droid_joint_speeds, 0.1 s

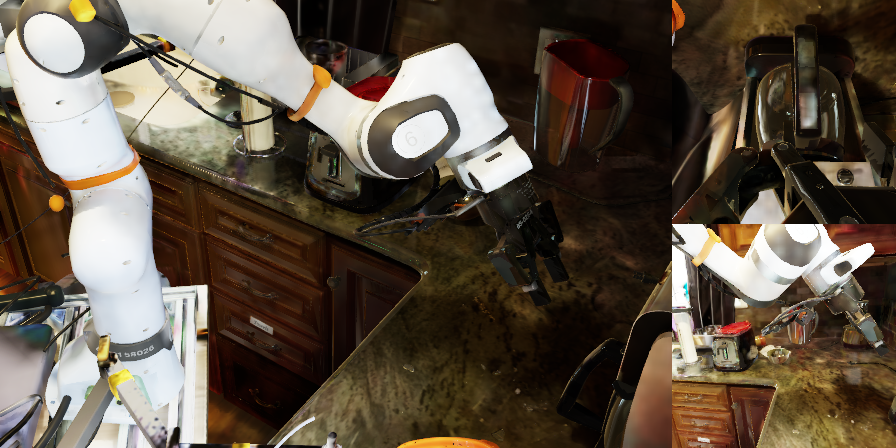R joints 3 -10 -20 -131 -40 152 55, 578 -213 256, 43 -40 -81, 69 73 1, 53. Camera 202 -937 902, 10 81 -58, 99 -13 0

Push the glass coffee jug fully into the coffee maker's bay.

[0.00, 0.00, 0.00, 0.00, 0.00, 0.00, 0.00, 0.41]
